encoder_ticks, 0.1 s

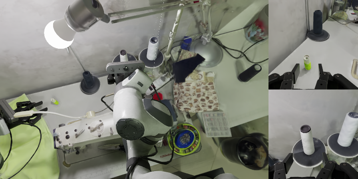R joints -60 -40 87 -147 -4 186 55, 569 -83 214, 81 -14 -57, -17 -98 0, 65. L joints -88 -66 114 -131 2 157 98, 572 356 20, 42 -74 -53, -87 -50 0, 43. Camera 226 -30 831, 37 -9 -93, -25 -97 0
1365,1595,3038,381,2004,4162,2668,65,1044,1294,3344,563,2069,3837,3161,43

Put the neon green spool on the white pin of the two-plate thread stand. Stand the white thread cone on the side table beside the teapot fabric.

1332,1597,3062,394,2002,4169,2669,66,1028,1286,3352,572,2072,3846,3160,44
